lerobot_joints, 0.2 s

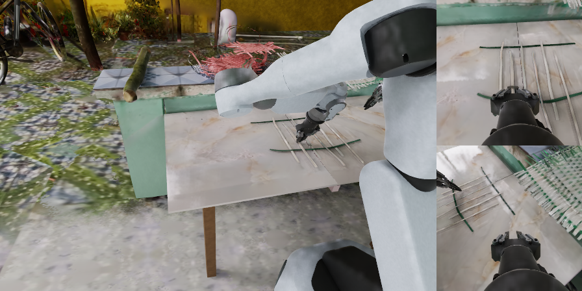R joints 38 32 -108 84 67 -17 -32, 506 -309 71, 23 36 -91, 83 -55 0, 27. L joints 13 -51 59 -112 -113 11 -74, 396 79 17, 39 -3 -92, -6 -100 0, 10. Camera -363 597 655, 77 -18 -61, -23 -97 0
{"right_j1.pos": 38.0, "right_j2.pos": 32.4, "right_j3.pos": -107.8, "right_j4.pos": 84.0, "right_j5.pos": 67.0, "right_j6.pos": -17.4, "right_j7.pos": -32.2, "right_grip.pos": 30, "left_j1.pos": 12.8, "left_j2.pos": -50.6, "left_j3.pos": 59.2, "left_j4.pos": -111.6, "left_j5.pos": -113.2, "left_j6.pos": 10.6, "left_j7.pos": -74.4, "left_grip.pos": 12}

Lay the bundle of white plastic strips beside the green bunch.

{"right_j1.pos": 38.0, "right_j2.pos": 32.4, "right_j3.pos": -107.8, "right_j4.pos": 84.0, "right_j5.pos": 67.0, "right_j6.pos": -17.4, "right_j7.pos": -32.2, "right_grip.pos": 31, "left_j1.pos": 12.4, "left_j2.pos": -50.6, "left_j3.pos": 59.3, "left_j4.pos": -112.0, "left_j5.pos": -113.6, "left_j6.pos": 10.9, "left_j7.pos": -74.7, "left_grip.pos": 31}
